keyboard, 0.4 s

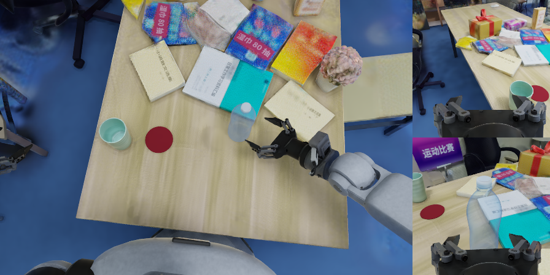R 145 856 299, -63 53 57, 67 0 75, 90. L -458 713 229, 37 58 73, 88 2 -47, 90. Camera 982, 0 95 31, 100 0 0

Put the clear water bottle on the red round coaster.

R> a14 f13 w14
